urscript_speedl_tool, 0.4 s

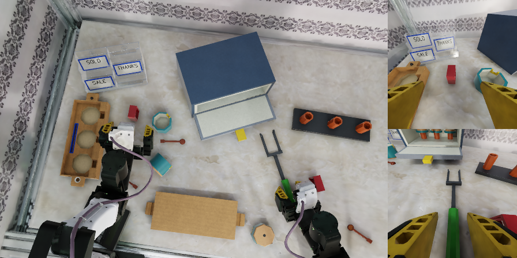R 278 910 51, -24 52 82, 96 0 28, 48. L -189 868 222, 4 37 93, 99 7 -7, 93. Camera 946, 0 97 24, 100 0 0

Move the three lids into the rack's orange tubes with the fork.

speedl(in_tool([0.001, 0.000, 0.000, 0.00, 0.00, 0.00]), a=5) # right
rq_move(124) # right
speedl(in_tool([0.000, 0.000, 0.000, 0.00, 0.00, 0.00]), a=5) # left
rq_move(0) # left
